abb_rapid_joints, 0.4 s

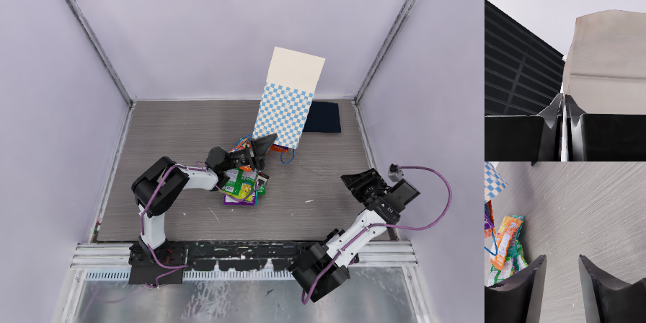R joints -54 42 33 -37 -49 13, 213 -368 173, 88 8 -47, -31 -66 -68, 35. L joints -45 111 54 81 38 117, 298 -102 312, 8 -94 33, 69 -18 -70, 3. Camera -165 -12 972, 50 1 -87, 0 -100 -2
T_ROB_R: MoveAbsJ [-54.1,41.7,32.9,-36.9,-49.2,13.3], vmax, fine, tool0;
T_ROB_R: g_MoveTo 34.7;
T_ROB_L: MoveAbsJ [-45.1,111.5,54.2,81.1,37.6,117.2], vmax, fine, tool0;
T_ROB_L: g_MoveTo 2.6;

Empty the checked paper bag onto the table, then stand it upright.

T_ROB_R: g_MoveTo 35.0;
T_ROB_L: MoveAbsJ [-49.4,116.2,58.7,82.7,32.2,117.7], vmax, fine, tool0;
T_ROB_L: g_MoveTo 0.0;
